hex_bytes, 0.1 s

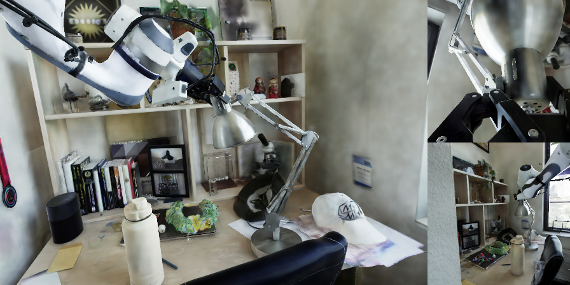R 15 19 749, 65 57 50, -67 12 73, 54. Camera 523, -1 19 98, 100 6 0

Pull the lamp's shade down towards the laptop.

8398588248507FF82ADA6
